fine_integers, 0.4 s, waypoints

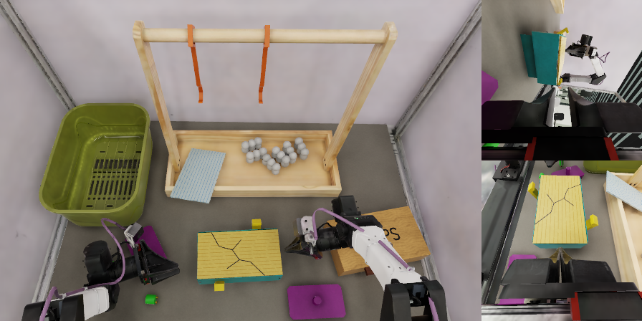R 269 -140 113, -5 91 -40, 100 6 0, 0. L 218 171 115, 36 -93 -12, 12 -9 99, 28. Camera 4 -2 1050, 50 0 -86, 1 -100 1
26891,-13974,11329,-14548,-15451,-9509,0,21835,17107,11537,16572,3797,2145,2822

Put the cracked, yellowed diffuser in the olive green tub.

26898,-14005,11285,-14571,-15473,-9493,0,21989,17315,10287,16377,2646,2741,2756
